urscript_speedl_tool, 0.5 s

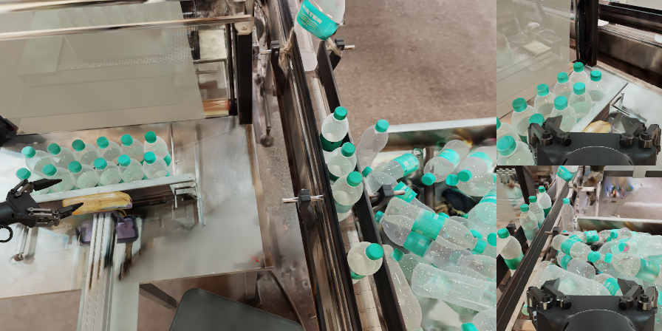R 534 577 0, -18 60 78, 98 1 21, 89. L -419 709 321, 55 57 61, 74 0 -67, 89. Camera 984, 0 87 48, 100 0 0

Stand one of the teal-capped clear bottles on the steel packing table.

speedl(in_tool([0.000, 0.000, 0.000, 0.00, 0.00, 0.00]), a=5) # right
rq_move(0) # right
speedl(in_tool([0.188, 0.009, 0.123, -0.19, 0.24, 0.09]), a=5) # left
rq_move(0) # left
